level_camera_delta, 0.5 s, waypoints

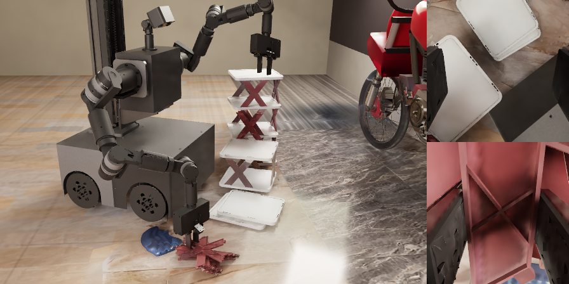R -82 924 1390, 0 100 1, -65 1 -76, 32. L 238 356 1941, -6 93 -37, -79 -27 -56, 52. Camera 973, 0 34 94, 100 0 0

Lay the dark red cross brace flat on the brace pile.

R501503500500499500468 L500500500500500500499
